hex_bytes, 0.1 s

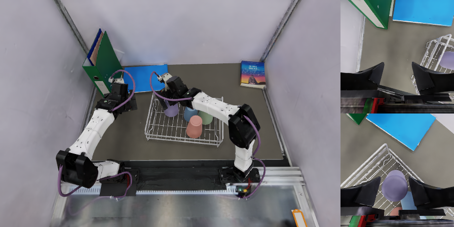R -40 795 541, -47 67 58, 78 0 62, 86. L -272 763 480, -21 73 65, 97 6 24, 86. Camera 944, -3 87 49, 100 4 0

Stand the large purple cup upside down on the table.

800800800800800800000800800800800800800000
